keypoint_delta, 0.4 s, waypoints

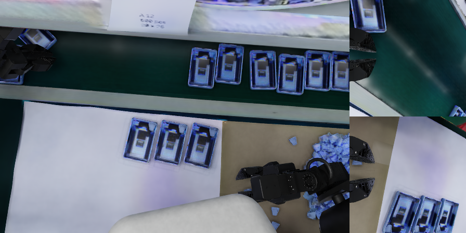R 168 905 -19, -50 87 -7, -14 0 99, 28. L -332 892 317, 43 84 32, 61 -1 -80, 11. Camera 953, 0 98 17, 100 0 0

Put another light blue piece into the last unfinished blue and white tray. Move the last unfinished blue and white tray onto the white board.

R528519484504499489497499497 L469519539494499513481499514
